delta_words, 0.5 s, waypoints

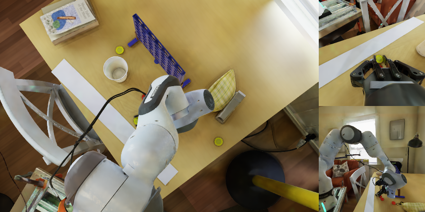R -84 1252 90, -70 70 -14, -20 0 98, 31. Camera 1266, 0 99 12, 100 0 0

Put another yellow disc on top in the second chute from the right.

R right 4 up 41 away 6 tipaway 2 ccw 1 tipright 5 close 13
